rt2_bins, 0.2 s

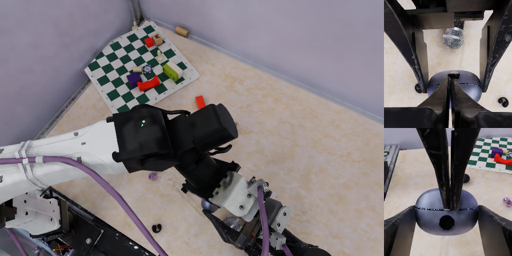R 231 -22 206, 11 99 10, 99 -11 -3, 65. L 235 -23 234, -8 -72 -69, -99 13 -2, 0. Camera 142 -5 753, 35 19 -92, 49 -87 1

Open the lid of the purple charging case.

0 128 128 128 128 128 128 186 128 128 129 128 128 129 255
